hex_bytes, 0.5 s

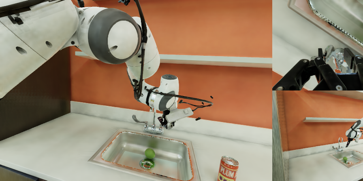R 223 334 762, 20 88 42, -92 32 -23, 39. Camera 427, 1 17 99, 100 -6 0

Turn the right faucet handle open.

7DE8C27CA8057FD9F2848
